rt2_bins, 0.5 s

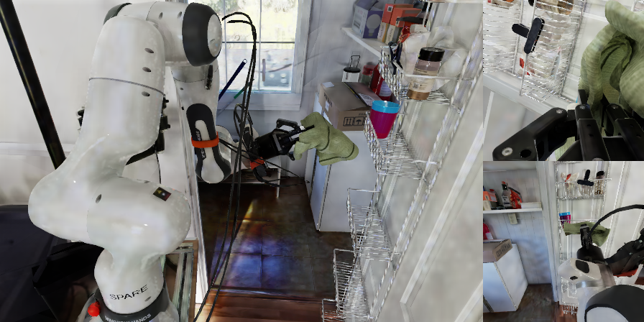R 432 388 284, 86 -19 46, 38 -35 -86, 13. Camera 179 -369 669, 6 84 -54, 100 -7 1

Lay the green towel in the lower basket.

0 153 124 91 134 149 133 253
